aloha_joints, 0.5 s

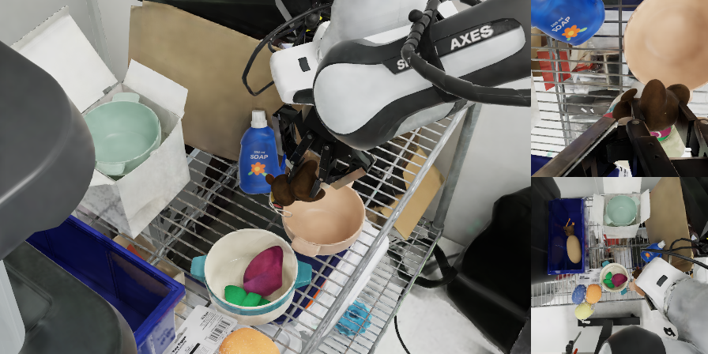R joints -36 39 21 -103 -2 146 -114, 662 -167 145, 16 16 -97, -98 -8 -18, 31. Camera 352 328 872, 38 -50 -78, -80 -60 0
[-0.637, 0.684, 0.372, -1.800, -0.042, 2.552, -1.988, 0.35]

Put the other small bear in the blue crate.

[-0.378, 0.658, 0.366, -1.648, -0.007, 2.330, -1.498, 0.15]
